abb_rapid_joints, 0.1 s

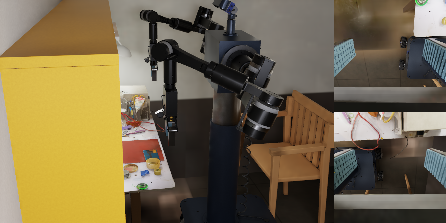R joints 19 6 -111 100 107 29, 320 -430 261, 0 1 -100, 0 -100 -1, 84. L joints -21 8 -110 80 -109 150, 325 433 257, 0 1 -100, 0 -100 -1, 84. Camera 479 1775 866, -10 -93 -34, -99 11 0
T_ROB_R: MoveAbsJ [19.4,5.9,-111.0,99.9,106.7,28.8], vmax, fine, tool0;
T_ROB_R: g_MoveTo 84.4;
T_ROB_L: MoveAbsJ [-21.5,7.6,-110.1,80.0,-109.3,150.5], vmax, fine, tool0;
T_ROB_L: g_MoveTo 84.4;

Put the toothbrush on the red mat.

T_ROB_R: MoveAbsJ [17.2,8.4,-111.1,98.3,104.4,29.9], vmax, fine, tool0;
